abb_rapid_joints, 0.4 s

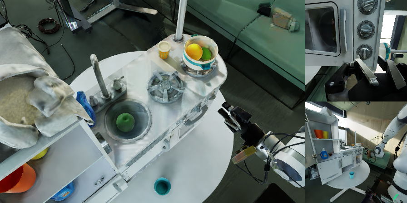R joints -22 -4 -8 -152 144 117 -74, 559 -179 404, 100 2 0, 0 1 100, 53. Camera 442 263 1177, 35 -29 -89, -64 -77 0
MoveAbsJ [-21.8,-4.2,-7.6,-152.5,144.3,116.5,-74.3], vmax, fine, tool0;
g_MoveTo 52.5;

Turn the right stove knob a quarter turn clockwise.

MoveAbsJ [-20.8,-3.3,-8.7,-152.1,144.3,116.0,-74.2], vmax, fine, tool0;
g_MoveTo 52.3;
